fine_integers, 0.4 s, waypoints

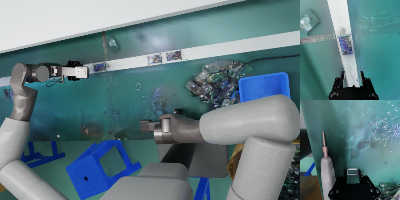R 223 -60 12, 1 0 -100, 100 -2 1, 28. L 477 393 65, 1 0 -100, -98 17 0, 46. Camera 384 -231 895, -8 33 -94, -11 -94 -32
22341,-5969,1201,22434,21964,115,2834,47733,39275,6498,-20163,24025,-30,4561

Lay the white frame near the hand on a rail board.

22563,-6005,2503,22419,21925,126,0,47712,39266,6486,-20162,24017,-23,4596
